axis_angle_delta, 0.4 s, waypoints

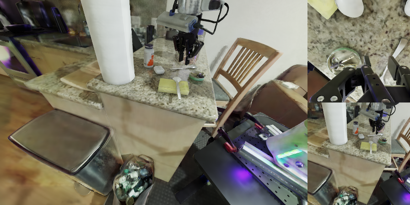R 454 217 71, 6 -20 -98, 99 15 3, 32. Camera 97 570 238, 64 -38 -66, -47 -88 6

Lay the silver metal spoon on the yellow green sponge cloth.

position: 5.2 -2.9 -0.2; rotation: -0.05 0.13 -0.99 13.8; gripper: 3.2
